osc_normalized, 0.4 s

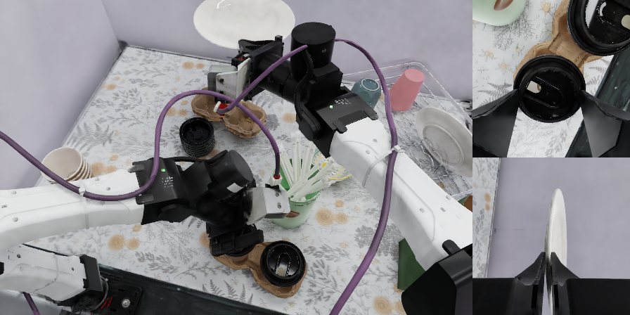R 440 84 351, 48 86 -16, 25 4 97, 5. L 173 25 127, 16 -54 -83, -94 -34 3, 70. Camera -31 -23 750, 51 13 -85, 24 -97 0

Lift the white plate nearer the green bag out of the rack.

[0.006, -0.003, -0.003, 0.000, 0.000, 0.000, 1.00, -0.020, 0.040, -0.002, 0.000, 0.000, 0.000, -0.47]
